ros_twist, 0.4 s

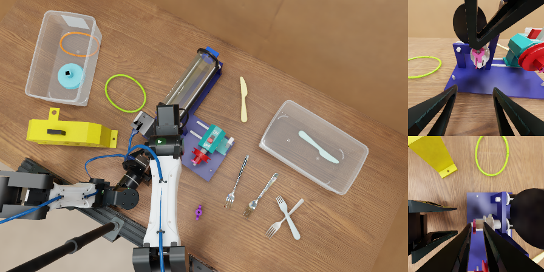R 319 4 130, 7 37 -93, 100 -8 4, 21. L 260 8 71, 94 -6 -32, -7 -100 -1, 59. Camera 271 -180 959, 14 8 -99, 49 -87 0

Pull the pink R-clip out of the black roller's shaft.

right_twist: {linear: {x: 0.000, y: 0.000, z: -0.002}, angular: {x: 0.00, y: 0.01, z: -0.01}}
right_gripper: {position: 0.021}
left_twist: {linear: {x: 0.000, y: 0.000, z: 0.000}, angular: {x: 0.00, y: 0.00, z: 0.00}}
left_gripper: {position: 0.060}
